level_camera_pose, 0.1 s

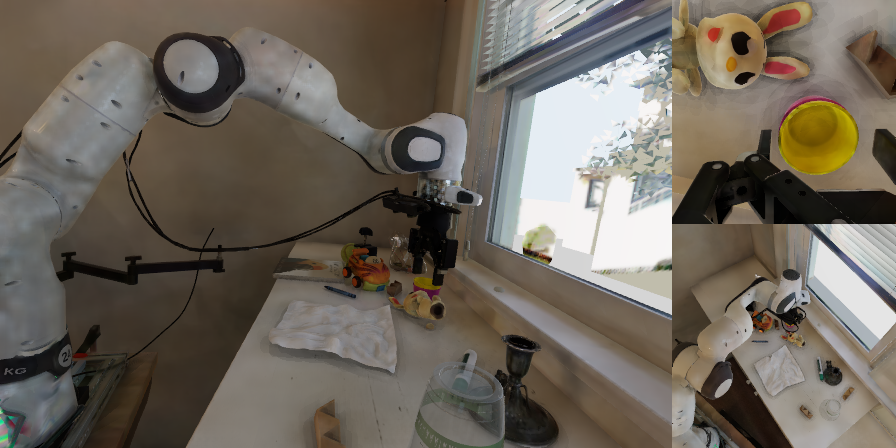R 219 199 704, 0 100 0, -31 0 95, 76. Camera 253, 1 14 99, 100 -9 0
R555550426500600500469500595076

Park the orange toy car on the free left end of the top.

R555550425500600500468500595076
